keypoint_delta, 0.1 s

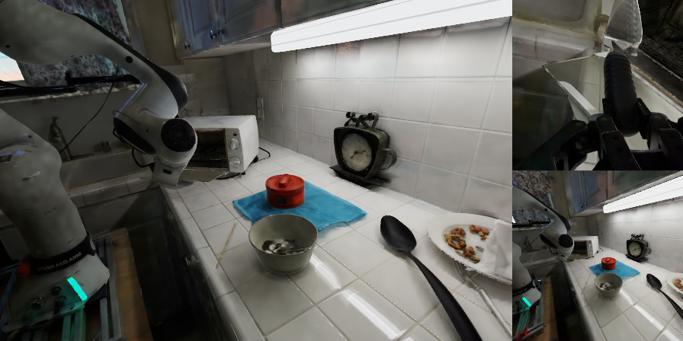R -301 271 769, -39 46 80, 82 -22 53, 26. Camera 395, -3 38 92, 100 8 0

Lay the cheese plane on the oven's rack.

R505506503524492516483504488
